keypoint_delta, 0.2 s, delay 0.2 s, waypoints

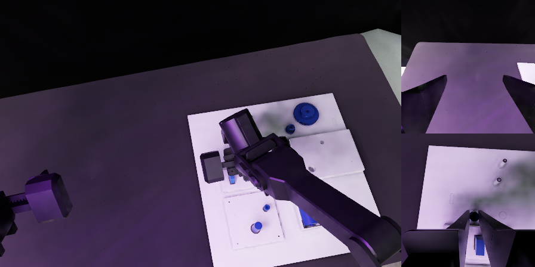R 82 714 263, -10 89 45, 98 0 22, 11. L -286 487 137, -14 68 72, 98 -3 21, 86. Camera 754, -1 91 41, 100 1 0

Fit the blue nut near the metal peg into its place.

R500505499511500503490500499 L500500500500499500500499500
